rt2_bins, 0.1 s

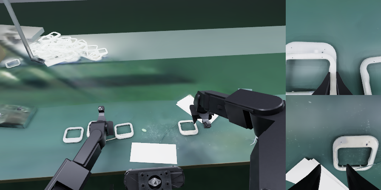R 572 -289 59, 0 -1 -100, 2 100 -1, 41. L 591 179 18, 57 0 -82, 0 -100 1, 9. Camera -46 25 858, 72 -5 -69, -7 -100 -1

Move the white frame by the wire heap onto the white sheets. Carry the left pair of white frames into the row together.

0 122 128 131 128 128 129 129 129 128 129 128 128 128 198
